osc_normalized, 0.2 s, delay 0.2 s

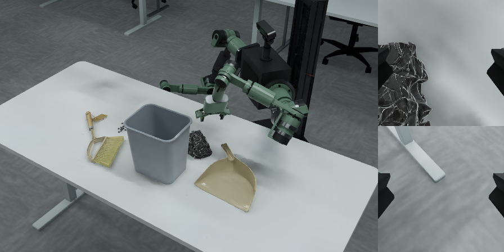R 735 -431 -419, 75 1 -66, 0 -100 -1, 75. L 473 376 129, -6 -49 -87, -99 12 1, 75. Base. Head 0 17. Camera 1056 2003 1357, -23 -77 -59, -96 28 0

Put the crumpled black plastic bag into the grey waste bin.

[0.000, 0.000, 0.000, 0.000, 0.000, 0.000, -1.00, 0.000, 0.000, 0.000, 0.000, 0.000, 0.000, -1.00, 0.055, 0.028, -0.033, 0.000, 0.000]
